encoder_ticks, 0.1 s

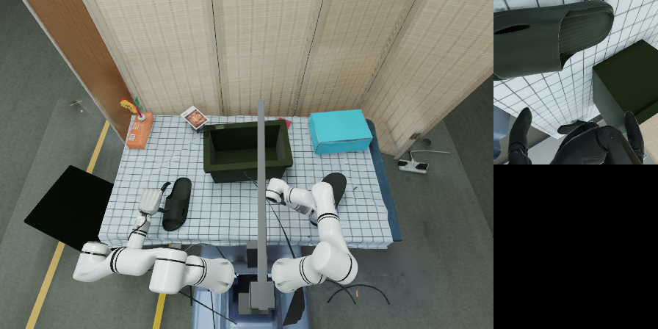R joints 70 -110 39 -61 64 122 0, 276 -326 70, 57 -32 -76, -44 -90 5, 95, tips -30 72 138, -37 152 143, -34 80 86, -46 80 70, -60 81 55. L joints -8 -73 0 -82 93 86 5, 328 365 150, 32 -69 -65, 87 -6 49, 102, tips 38 66 139, 46 158 140, 45 79 82, 56 80 65, 68 77 50. Camera -99 15 1277, 46 0 -89, -1 -100 -1
2846,798,2496,1349,2773,3437,2044,95,-30,72,138,-37,152,143,-34,80,86,-46,80,70,-60,81,55,1952,1215,2045,1112,3106,3024,2110,102,38,66,139,46,158,140,45,79,82,56,80,65,68,77,50

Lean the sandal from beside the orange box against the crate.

2846,787,2496,1350,2772,3435,2069,102,-30,72,138,-37,152,143,-34,80,86,-46,80,70,-60,81,55,1952,1215,2045,1112,3106,3024,2110,102,38,66,139,46,159,140,45,79,82,56,80,65,68,77,50
